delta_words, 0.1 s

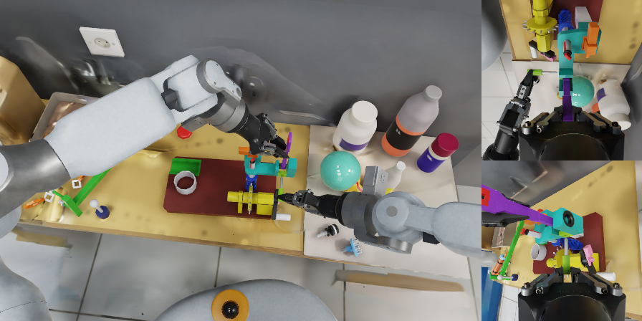R 99 841 336, -65 65 39, 70 72 -4, 12. L 103 752 410, 64 77 -3, 6 -2 100, 16. Camera 991, 0 89 46, 100 0 0

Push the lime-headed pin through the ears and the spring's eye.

R right 0 close 12 L left 1 down 5 near 1 tipaway 0 close 16
